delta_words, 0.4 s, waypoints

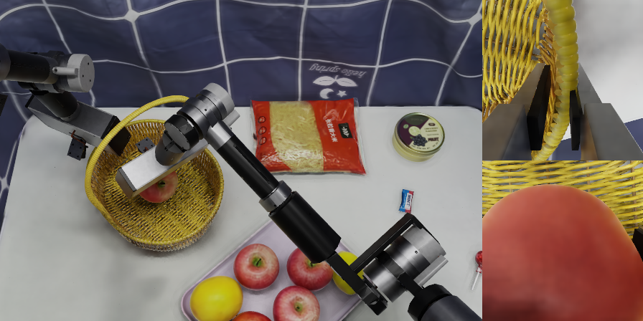R -169 831 428, -30 92 25, 77 8 64, 81. L -264 812 480, 8 98 17, -91 0 42, 9. Camera 883, 0 88 48, 100 0 0

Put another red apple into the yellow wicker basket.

R right 38 up 60 near 31 tipnear 1 ccw 5 tipright 3 open 1 L right 0 tipaway 0 close 6
